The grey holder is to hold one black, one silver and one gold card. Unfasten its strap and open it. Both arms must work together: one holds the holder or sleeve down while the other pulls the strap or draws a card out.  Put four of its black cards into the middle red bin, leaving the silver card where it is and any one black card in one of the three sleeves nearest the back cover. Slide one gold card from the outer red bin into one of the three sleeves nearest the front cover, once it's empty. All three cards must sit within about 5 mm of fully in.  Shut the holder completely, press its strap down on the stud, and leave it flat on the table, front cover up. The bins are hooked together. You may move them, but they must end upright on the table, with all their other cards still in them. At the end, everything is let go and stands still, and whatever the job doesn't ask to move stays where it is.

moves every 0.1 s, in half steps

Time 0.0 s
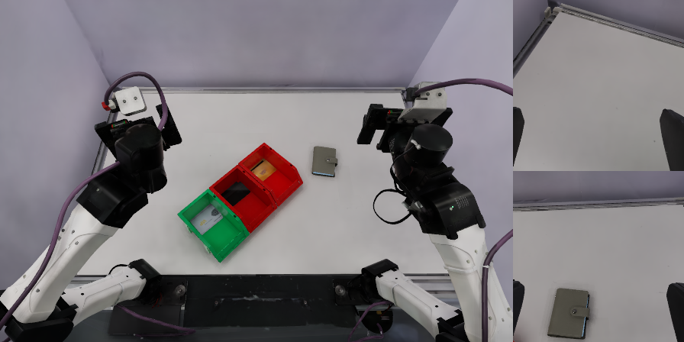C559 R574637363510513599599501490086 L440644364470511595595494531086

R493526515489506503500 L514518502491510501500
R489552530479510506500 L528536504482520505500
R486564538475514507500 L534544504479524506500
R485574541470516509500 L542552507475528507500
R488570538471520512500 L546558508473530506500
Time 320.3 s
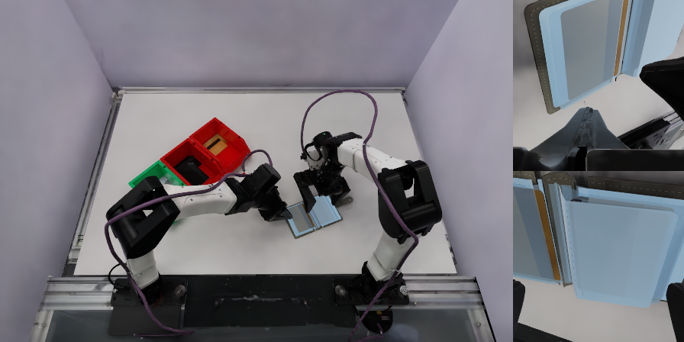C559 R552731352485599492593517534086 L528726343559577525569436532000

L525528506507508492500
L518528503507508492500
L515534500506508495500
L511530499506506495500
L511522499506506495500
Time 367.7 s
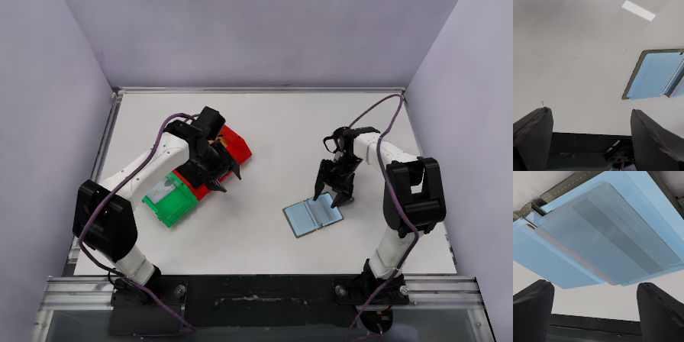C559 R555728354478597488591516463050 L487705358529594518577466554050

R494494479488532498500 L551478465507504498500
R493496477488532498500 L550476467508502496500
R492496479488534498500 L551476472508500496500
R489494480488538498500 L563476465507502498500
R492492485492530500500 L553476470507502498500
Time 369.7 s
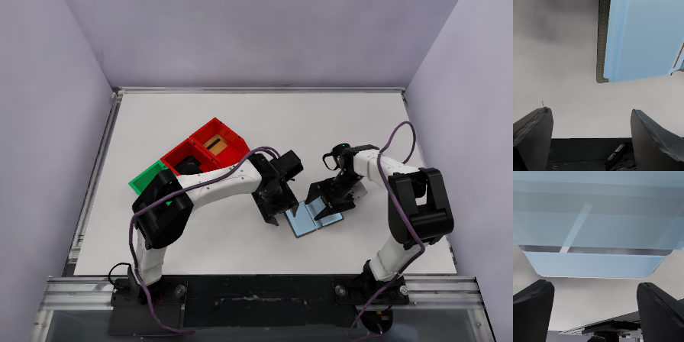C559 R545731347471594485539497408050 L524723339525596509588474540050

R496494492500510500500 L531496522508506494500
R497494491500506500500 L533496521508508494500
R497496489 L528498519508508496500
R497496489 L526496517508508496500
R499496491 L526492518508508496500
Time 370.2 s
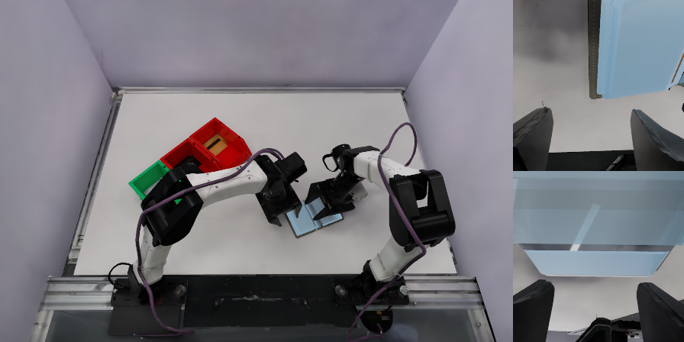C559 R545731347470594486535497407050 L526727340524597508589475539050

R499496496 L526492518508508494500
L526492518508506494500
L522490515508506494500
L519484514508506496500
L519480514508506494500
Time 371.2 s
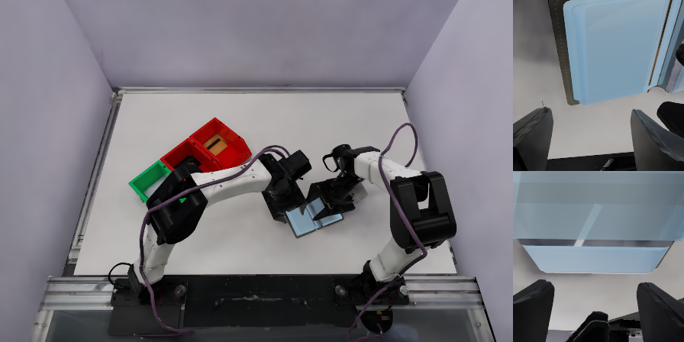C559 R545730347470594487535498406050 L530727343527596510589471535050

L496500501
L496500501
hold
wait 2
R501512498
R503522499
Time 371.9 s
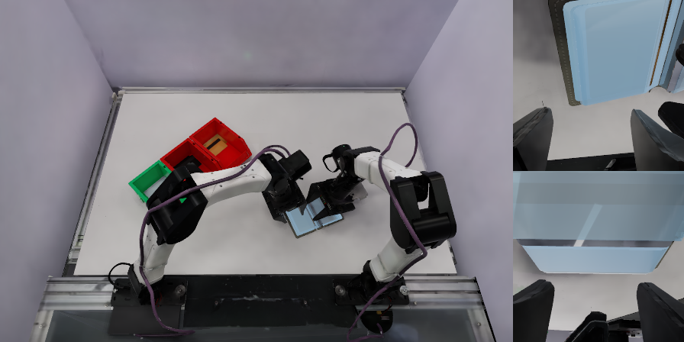C559 R545731346470594486535497406050 L530727343527596510589471534050

R503522499
R501526504
R501528511
R501528509
R501528509
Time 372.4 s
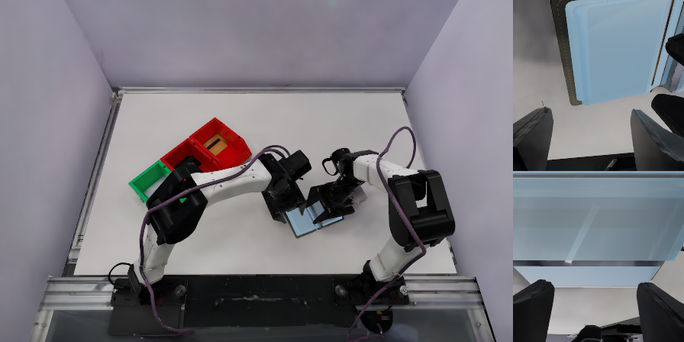C559 R545733346470594485535496406050 L530727343527596510589471535050

R501528509
R501524511
R501526509
R501526511
R501522509
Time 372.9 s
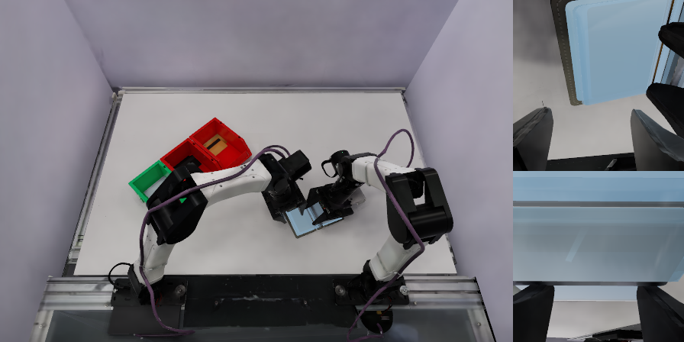C559 R545736346470594486535497406050 L530727343527596510589471535050

R501518509
R502516507
R502516507
R502516507
R502516507
R502516507
R503516505
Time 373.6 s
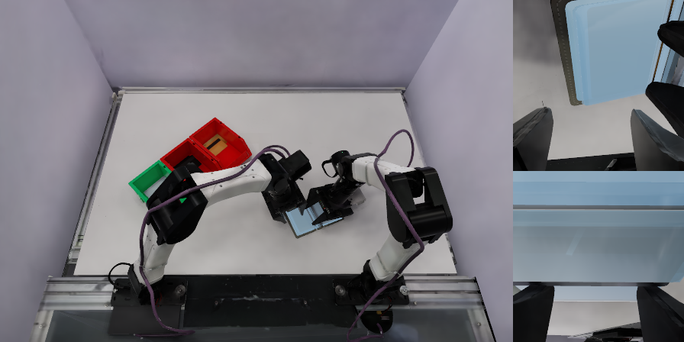C559 R545736346469594485535497406050 L530727343527596510589471535050

R503516505
R503516505
R503516505
R503516505
R503514505
R503514505
R503516505
R503516505
R505506506 L496504513496486505512
R505496506 L491506529495474511512
R510496507 L487510542491462514509
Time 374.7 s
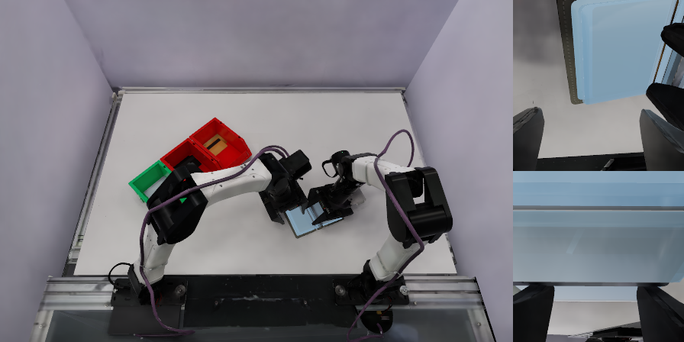C559 R545736346469594485535497406050 L530727343525596510588473539061

R515498513 L485514554490454518500
R515498511 L478522558488450519500
R512498510 L475524553487450521500
R510498509 L479520535490462518500
R508502509 L483524528491466516500
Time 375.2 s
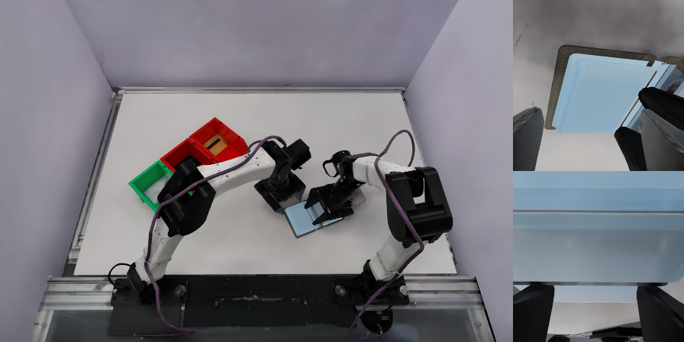C559 R545737346469594485535497406050 L528728352514598510577483561062

R508506509 L485526521491472514500
R508510509 L487530523491472514500
R508510509 L487526521495478511500
R508512509 L489526515495482509500
R508514509 L492524512496486507500
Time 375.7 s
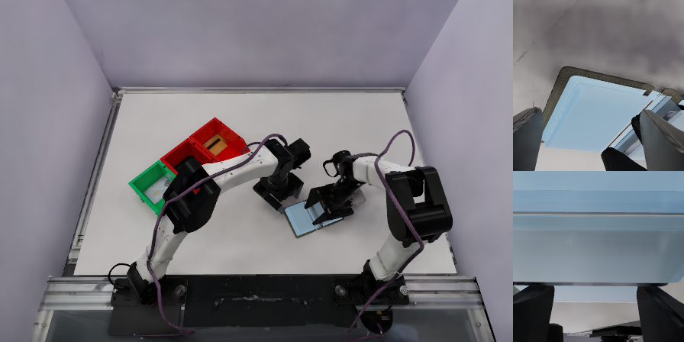C559 R545737346468594485535497406050 L527731355509599508570488570062

R508516509 L495526511496488507500
R508518509 L495532511496488507500
R508520507 L495530511496490507500
R508518509 L495522511498492506500
R510518509502500494500 L495516511498494506500
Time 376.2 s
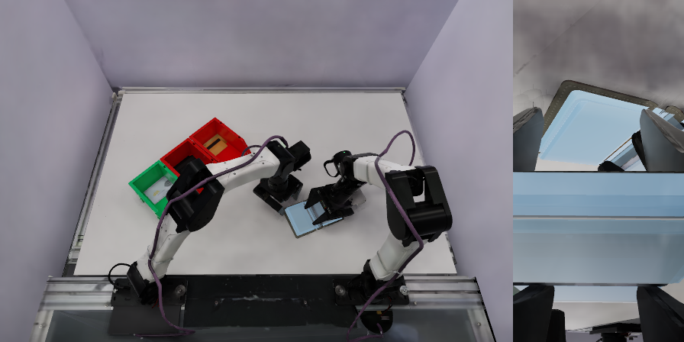C559 R545737346467593484535497406050 L527734355507600507567491573062

R510518509502500492500 L496512511499494504500
R510518509502500492500 L496512511499496504500
R510518509502500492500 L495512511499496504500
R510518509502500492500 L493512508
R510518509502500492500 L494508505
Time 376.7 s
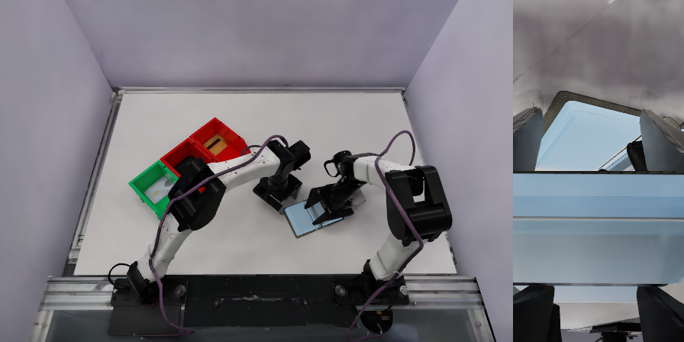C559 R545737346466593484535497406050 L527736356505600506566492575062

R510518509504500493500
R510518509502500492500
R510518509502500492500
R510518509502500492500
R510518509502500492500
R510518509504500493500
R506520506502500492500 L503498499503514497500
R503520505502500492500 L507496498504530495500
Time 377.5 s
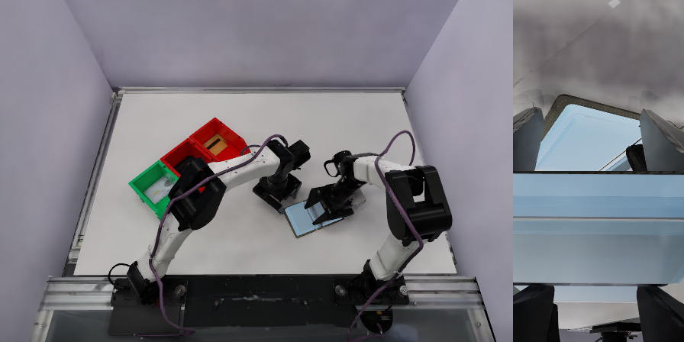C559 R545737346466593484535497406050 L526736356505600506567492574062

R499522504502500492500 L509494499507544492500
R495522503502500492500 L511494497507552490500
R491522501502500492500 L515492498509556486500
R487524500504500493500 L517490499509558484500
R489524501504500493500 L515490498506546487500
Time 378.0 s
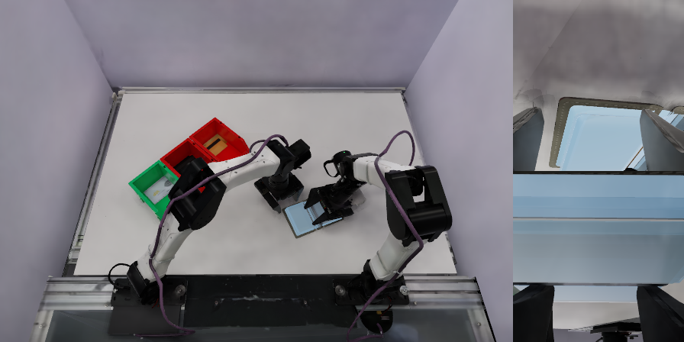C559 R545737346466593484535497406050 L527736356509599508583488554062

R489524501504500493500 L513492498504532489500
R492524500502500492500 L511496499503520490500
R494524500502500492500 L511500499500512492500
R494524500502500492500 L511504499500508492500
R494524500502500492500 L509510499500508494500
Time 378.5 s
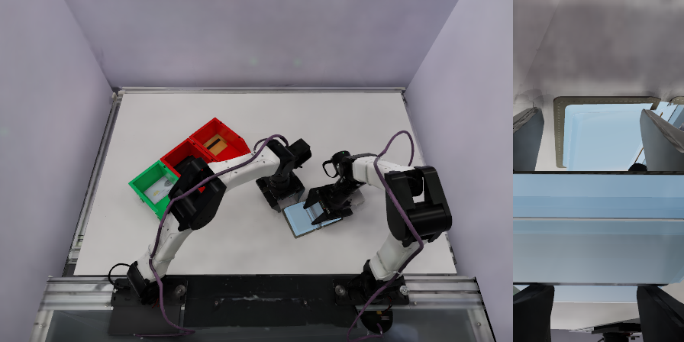C559 R544737346466593485534497406050 L527736356511599509587486547062

R496524501502498492500 L509514499500506494500
R496524501502498492500 L508518496500506494500
R496524501504498493500 L506518495499506496500
R496524501502498492500 L502518492497506497500
R496524501502498492500 L500518492497506497500
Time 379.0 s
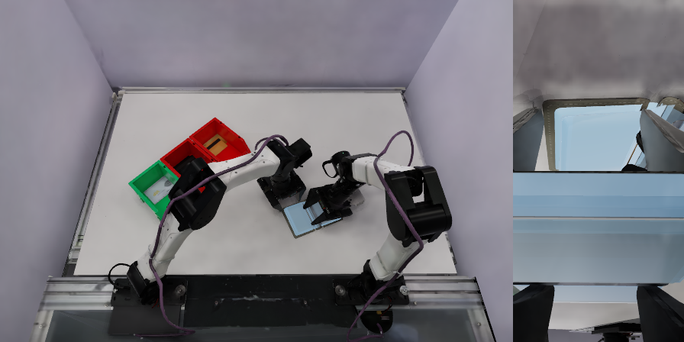C559 R544737346466593485535497406050 L528736357513599510587484547062

R496524501502498492500 L499516491497506497500
R496524501502500492500 L499516491497506497500
R496524501502500492500 L499516489496506499500
R496524501502500492500 L499510491496506499500
R496524501502498492500 L500508492
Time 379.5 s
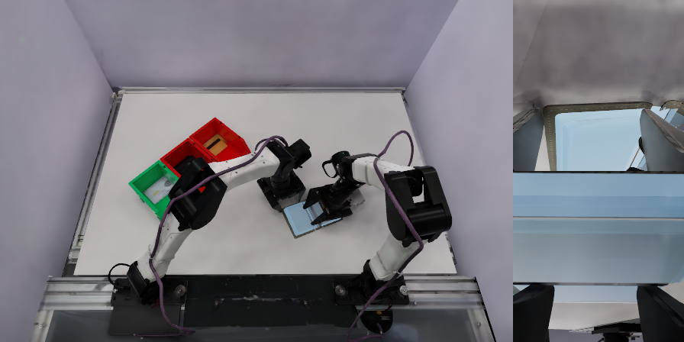C559 R544737346466593485535497406050 L528737357514599509587483546062

R496524501502498492500 L500508494
R496524501502500492500 L500508494
R496524501502500492500 L498508493
R496524501502498492500 L497506495
R496524501502498492500 L496506499
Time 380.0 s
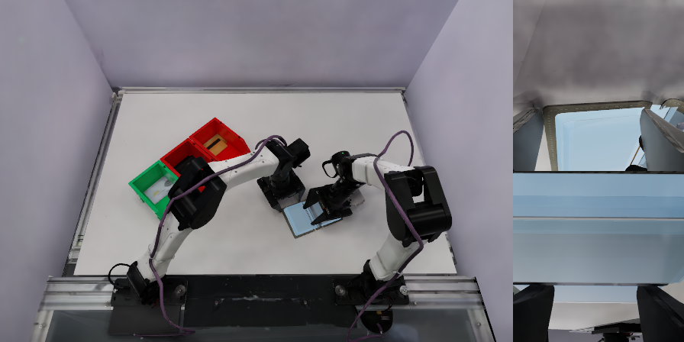C559 R544737346467593485534497406050 L528737357516598508588482545062

R496524501502498492500 L497506497
R496524501502498492500 L496506499
R496524501502498492500 L496506499
R496524501502498492500 L497506497
R496524501502498492500 L497506497
R496524501502498492500 L497506497
R496524501502498492500 L497506497
R496524501502498492500 L497506497
R496524501502498492500 L503506499500500500500
R496524501502498492500 L506504500503500499500
R496524501502498492500 L512504502503500497500
R497524501502498492500 L516504503504502495500
R496524501502498492500 L520504504504502493500
R496524501502498492500 L525502506505502491500
R496524501502498492500 L525502506507502492500
R496524501502498492500 L524502505506502494500
R496524501502498492500 L523502507506502494500
R496524501502498492500 L523504507504502493500
R496524501502498492500 L523504507504502493500
R496524501502498492500 L524502505506502494500
R496524501502498492500 L523502507506502494500
R496524501502498492500 L523502507504500493500
R496524501502498492500 L523504507504502493500
R497524501502498492500 L523502507506502494500
R496524501502498492500 L525502506506502494500
R496524501502498492500 L523504507504500493500
R496524501502498492500 L523504507504500493500
R496524501502498492500 L525492506504500493500
R496524501502498492500 L525480506506500494500
R496524501502498492500 L525468506506500494500
R497524501502498492500 L527458508504500493500
R497524501502498492500 L529446509505500491500
R496524501502498492500 L531436510507500492500
R499520502502498492500 L527430508507500490500
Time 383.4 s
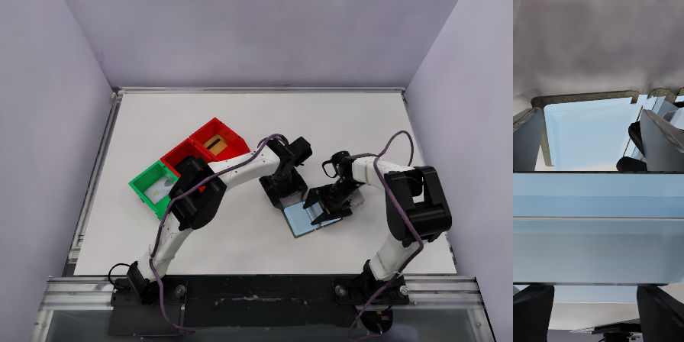C559 R544737346467593485534497406050 L530734357517598509588481544062

R503518503502498492500 L527428508507500490500
R505516504502498492500 L526428510509500486500
R505514504502498492500 L528426511509498484500
R507512504502498492500 L530426511510498482500
R507512504502498492500 L527426513510498482500
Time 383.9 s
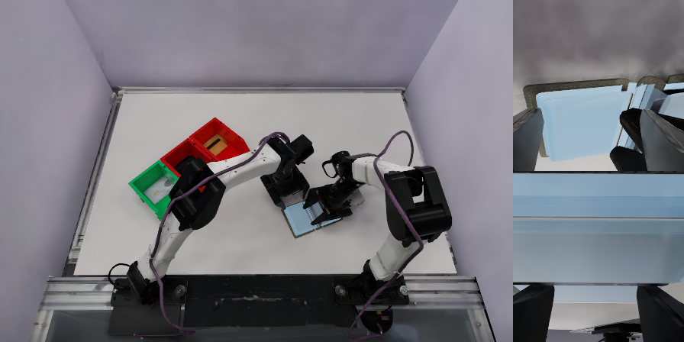C559 R544737346467593485534497406050 L531733357518598509588480543062

R509510505502498492500 L531422514513498479500
R508508507502498492500 L535418515514498475500
R510508507504498493500 L536414518517498474500
R512506508504498493500 L533412515517498474500
R512506508504498493500 L527420513513498477500
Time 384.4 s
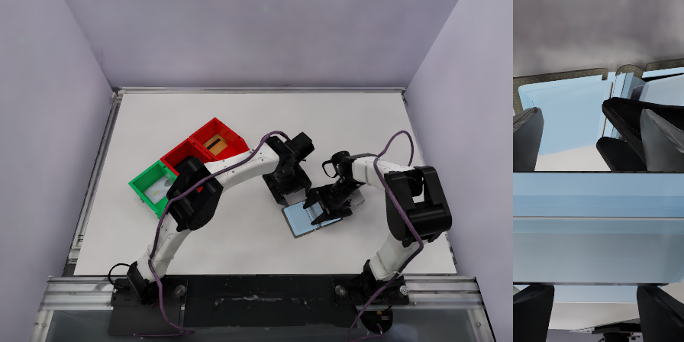C559 R544737346466593485534497406050 L534729358524596512587473542062

R512506510504498493500 L524430510510498482500
R512506508504498493500 L520436508509498484500
R512506510504498493500 L519438508509498486500
R512506508504498493500 L519440508509498486500
R510506507504498493500 L517440507509498486500
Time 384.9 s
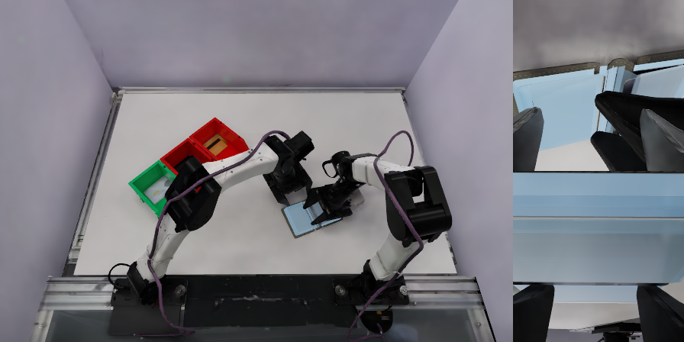C559 R544737346466593485534497406050 L534728358526596512586471542062

R510506507504498493500 L517442507508498488500
R510506507504498493500 L515452507507498490500
R512508510504498493500 L515468505503498490500
R512508510504498493500 L514484502502498494500
R510506509504500493500 L510496501
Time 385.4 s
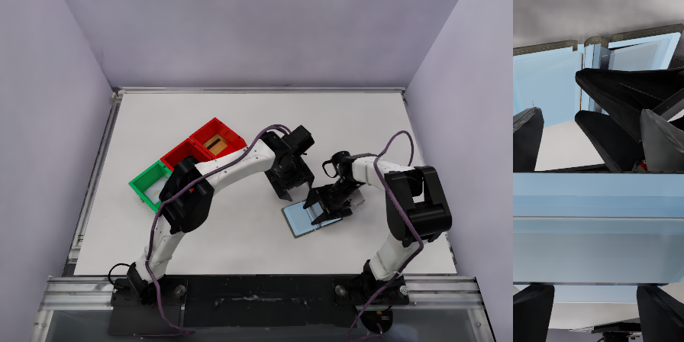C559 R544737346466593485535497406050 L536721359531594516584465541062

R510506507504498493500 L506500502
R510506507502500492500 L504502501
R510506507502500492500
R508506507502500492500 L500506500
R508506507502500492500 L498510499
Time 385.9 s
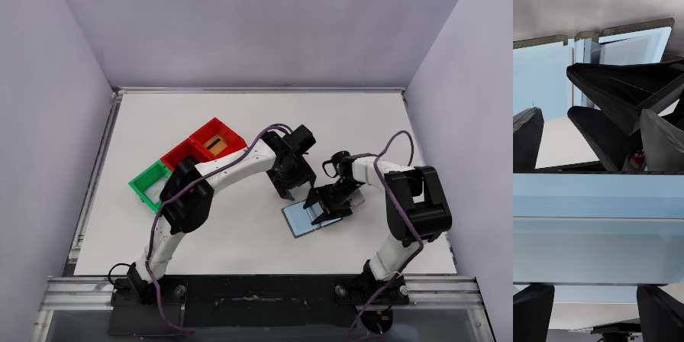C559 R544737346466593485535497406050 L537720359532593516584464541062

R508506507502500492500 L495510503
R510506507502500492500 L495510503
R510506507502500492500 L495510503
R510506507502500494500 L495510503
R509506505502500494500 L496510501
R509506505502500494500 L496508501
R507506504502500494500 L496510501
R507506504502500494500 L496508501
R507506504502500494500 L473524494493498515505
R509506505502500494500 L452540487488498526505
R509506505502500494500 L441556482484498533500
R509506505502500494500 L434570477480498538500
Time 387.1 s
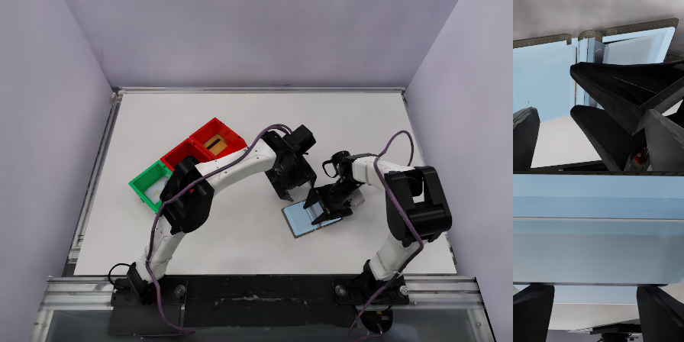C559 R544737346467593485535497406050 L537720359531594516584465542067

R507506504502500494500 L438570478482498536500
R507506504502500494500 L436584478480498538500
R507504504 L434596475479498540500
R507504504 L434598475479498542500
R505504504 L435604473481500542500
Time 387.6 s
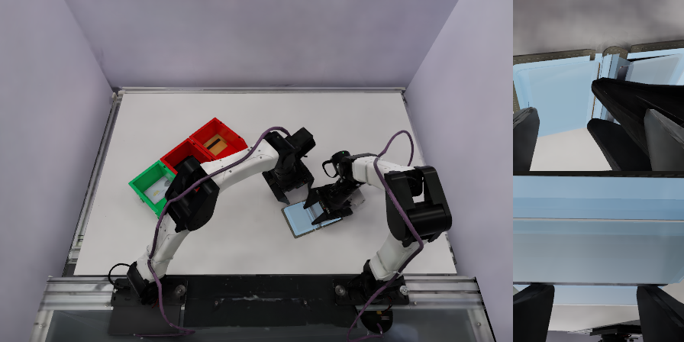C559 R545737346467593485535497406050 L534725358525596512586473544067

R505504504 L448582478486500531500
R505504504 L466538487495502517500
R505504504 L473526492496502511500
R505504504 L478528491497502510500
R505504504 L478530491497502510500
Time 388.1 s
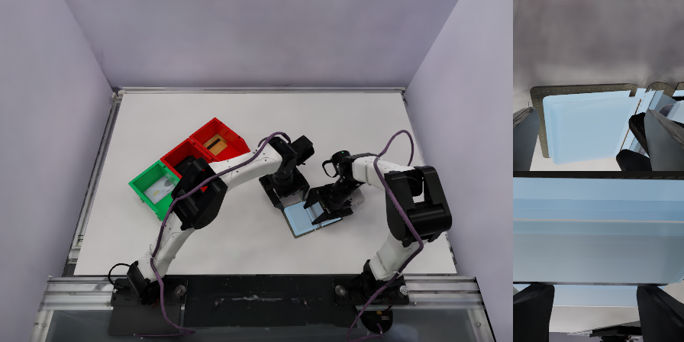C559 R545737346468593485535498407050 L530734356515599507588484546067

R505504504 L479534493497502510500
R505504504 L481536494498502508500
R505504504 L483536495498502508500
R505504504 L481536494497502510500
R503504503 L481528494497502510500
